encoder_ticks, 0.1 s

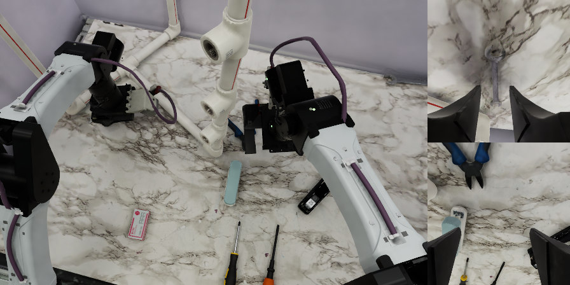R joints 29 129 119 -59 2 11, 433 -67 101, 34 14 -93, 30 -95 -4, 88. L joints 3 135 113 -67 3 77, 454 354 19, 2 -4 -100, -97 -26 -1, 37. Camera 150 5 746, 37 8 -92, 22 -97 1
2373,3511,3402,1379,2075,2176,88,2079,3589,3339,1288,2084,2928,37

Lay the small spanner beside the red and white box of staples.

2367,3591,3476,1447,2045,2134,88,2079,3616,3351,1284,2083,2936,36
